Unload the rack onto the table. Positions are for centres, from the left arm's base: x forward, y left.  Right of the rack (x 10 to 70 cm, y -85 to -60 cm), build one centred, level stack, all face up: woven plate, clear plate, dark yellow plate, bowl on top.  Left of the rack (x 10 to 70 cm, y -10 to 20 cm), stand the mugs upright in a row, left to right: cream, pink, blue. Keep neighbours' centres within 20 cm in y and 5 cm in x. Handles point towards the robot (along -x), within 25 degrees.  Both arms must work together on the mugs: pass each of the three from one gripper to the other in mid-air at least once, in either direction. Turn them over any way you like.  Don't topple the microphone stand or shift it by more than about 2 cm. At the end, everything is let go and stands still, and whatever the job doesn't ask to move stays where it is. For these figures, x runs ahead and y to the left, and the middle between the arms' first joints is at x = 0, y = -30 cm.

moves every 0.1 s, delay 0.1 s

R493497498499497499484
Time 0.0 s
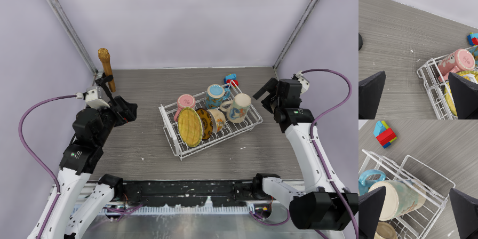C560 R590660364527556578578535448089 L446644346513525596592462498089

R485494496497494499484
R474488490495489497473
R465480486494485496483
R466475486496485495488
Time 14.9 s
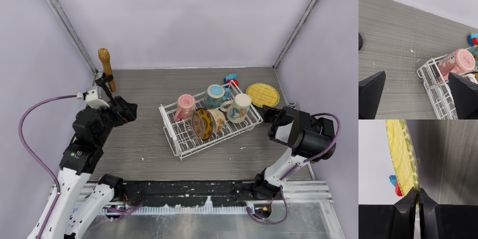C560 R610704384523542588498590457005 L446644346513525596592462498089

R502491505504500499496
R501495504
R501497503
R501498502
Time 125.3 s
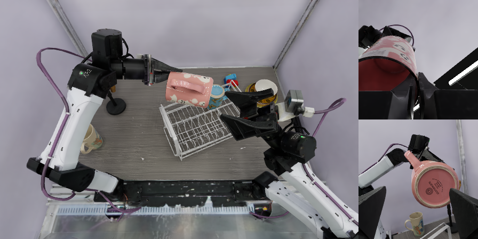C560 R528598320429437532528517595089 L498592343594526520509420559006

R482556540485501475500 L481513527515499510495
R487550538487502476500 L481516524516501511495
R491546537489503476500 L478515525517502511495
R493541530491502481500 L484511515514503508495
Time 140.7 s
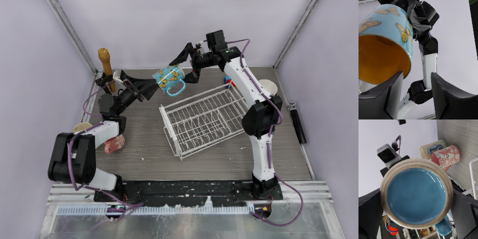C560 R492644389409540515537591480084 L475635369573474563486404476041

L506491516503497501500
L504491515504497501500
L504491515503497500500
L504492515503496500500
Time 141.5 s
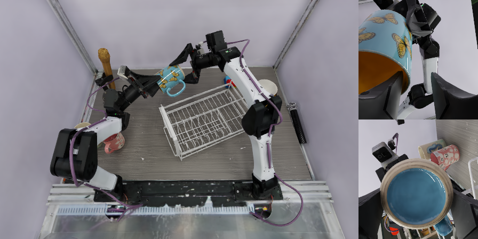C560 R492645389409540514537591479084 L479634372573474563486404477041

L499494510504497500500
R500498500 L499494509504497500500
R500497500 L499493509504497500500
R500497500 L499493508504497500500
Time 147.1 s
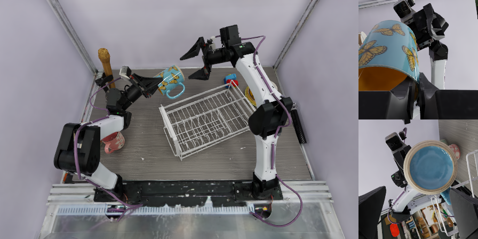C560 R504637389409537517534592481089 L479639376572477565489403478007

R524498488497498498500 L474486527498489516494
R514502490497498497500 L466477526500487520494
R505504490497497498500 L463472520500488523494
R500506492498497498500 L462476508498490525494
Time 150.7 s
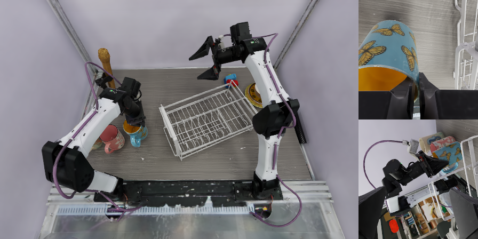C560 R512635386409539515536591480089 L456680345508596527597486519006

L494506488492507510494
L494505488492507510494
L493504489493506509494
L493501490494505507494
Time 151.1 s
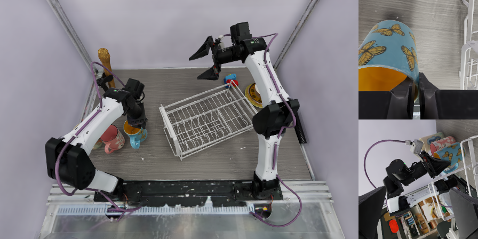C560 R512635386409539515536591480089 L456682343505597524598491516006

L493499492495504506494
L493499492495504506494
L493499492495504506494
L493499492495504506494
L494499492495504505494
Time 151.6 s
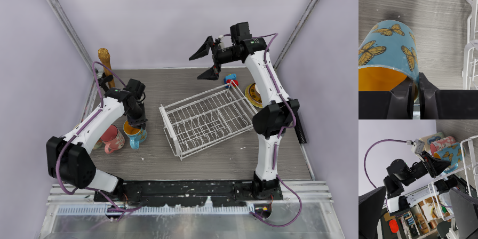C560 R512635386409539515536591480089 L455683343503597523599493515006

L496499493496503504494
L497500494497502502494
L498500496
L499501498
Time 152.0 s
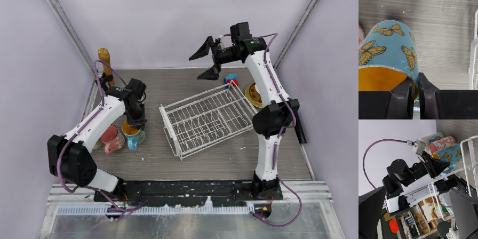C560 R512635386409539515536591480089 L454682341500598520599497512006

hold
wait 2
L501506500498499499494
L501512499496500498494
L501519498496500497494
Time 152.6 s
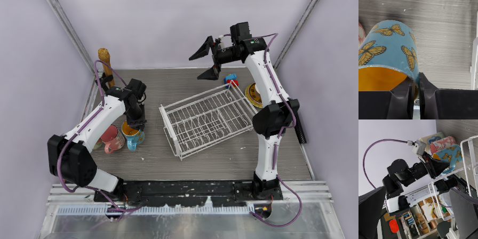C560 R512635386409539515536591480089 L454683341500598518599498512006

L501525498496500497494
L502526497497500497494
L502526497498500497494
L502519499499500497494
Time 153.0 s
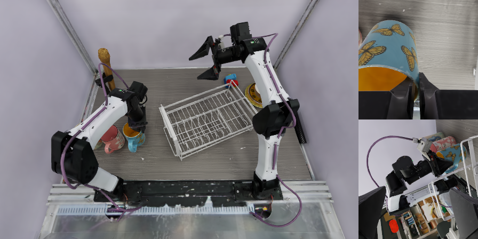C560 R512635386409539515536591480089 L454687341500599516599499511006

L502513499499500497494
L502509499499499497494
L502508498499499497494
L501508497498499497519
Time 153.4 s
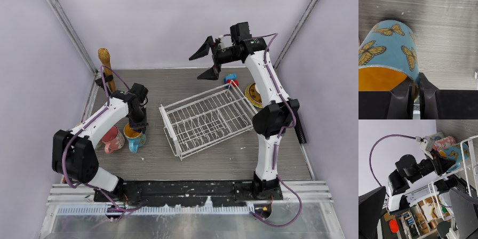C560 R512635386409539515536591480089 L454689341500599516599498510006

L501508496498499497519
L501507496498499498517
L501506496
L502504498
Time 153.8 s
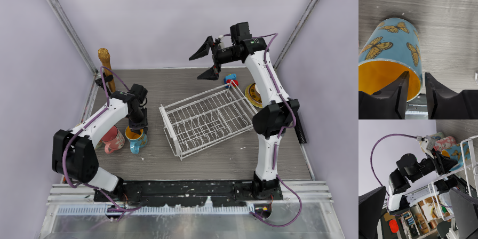C560 R512635386409539515536591480089 L454691341501599515599498511024

L502502499
hold
hold
hold
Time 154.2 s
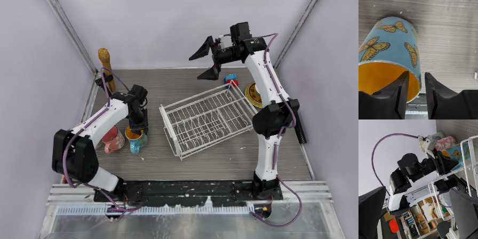C560 R512635386409539515536591480089 L455691340502599515599496511024

L499495500
L499489499
L499477499
L498464498
L500451505505500498500
L501445510510500497500
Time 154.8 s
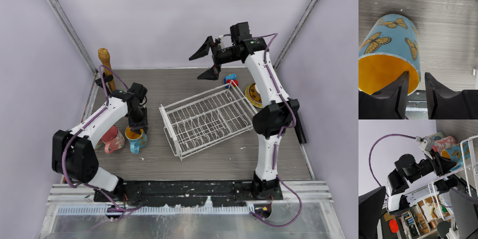C560 R512635386409539515536591480089 L455687341502599515599496511024

L504446516514500495500
L507449522516500494500
L507460521514500495500
L507470517511500496500
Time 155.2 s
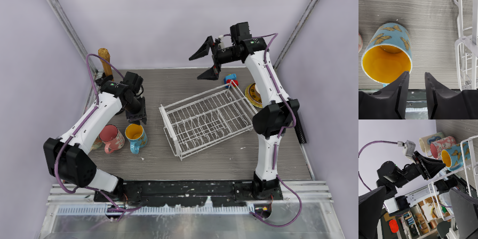C560 R512635386409539515536591480089 L456674346507596528599490511024

L504480511508500498500
L503484508506500498500
L503485507506501499500
L503485507506501499500
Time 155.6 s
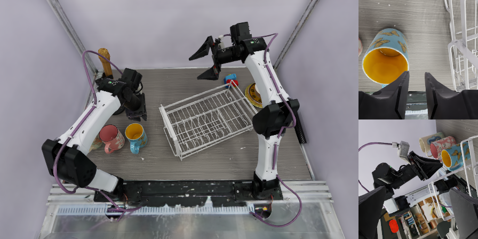C560 R512635386409539515536591480089 L457671348508595531599488510024

L503485507506500499500
L503485507506500499500
L502487506505500499500
L500492504504500499500
L500496502
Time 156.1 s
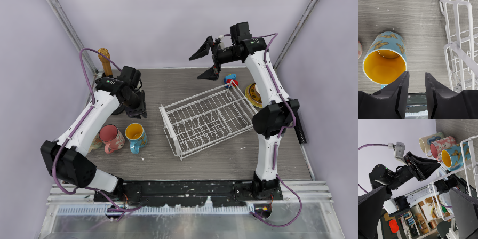C560 R512635386409539515536591480089 L457668350509593534599487510024

hold
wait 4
L500502499
L500502499
L499502499
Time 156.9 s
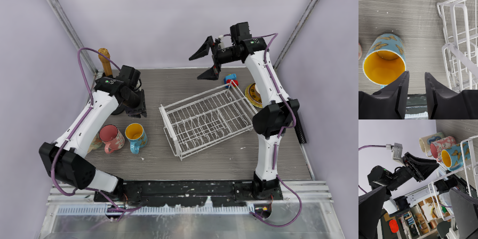C560 R512635386409539515536591480089 L458668350510593536599486510024

L499502499
L499502499
L500502499
L500502499
L500502499
L499502499
L499502499
L499502499
L500502499
L500502499
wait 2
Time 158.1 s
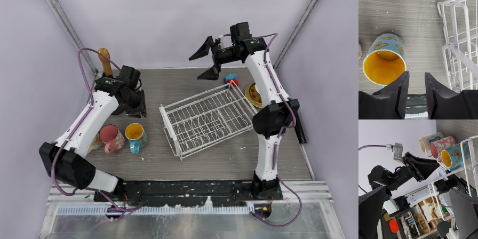C560 R512635386409539515536591480089 L458668350510593536599486510024

done
